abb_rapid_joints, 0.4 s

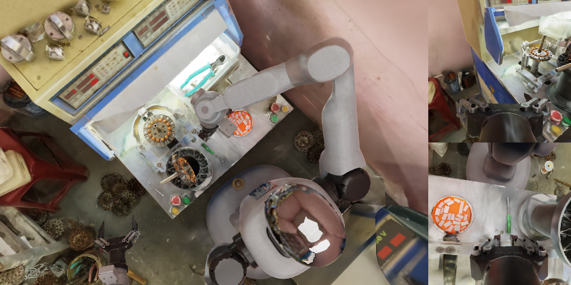R joints -118 -72 85 105 10 32 -49, 360 26 81, -10 15 -98, -24 95 18, 22. L joints 137 -50 -111 -124 -58 29 45, 295 438 167, 75 -32 -58, -39 -92 0, 101. Camera 189 106 1344, 11 -7 -99, -57 -82 -1
T_ROB_R: MoveAbsJ [-117.7,-72.1,85.2,104.5,10.4,31.7,-49.2], vmax, fine, tool0;
T_ROB_R: g_MoveTo 22.4;
T_ROB_L: MoveAbsJ [137.1,-50.2,-110.7,-123.6,-57.6,29.2,45.5], vmax, fine, tool0;
T_ROB_L: g_MoveTo 101.0;

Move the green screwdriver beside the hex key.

T_ROB_R: MoveAbsJ [-125.2,-73.9,86.4,105.9,5.4,24.9,-48.2], vmax, fine, tool0;
T_ROB_R: g_MoveTo 22.3;
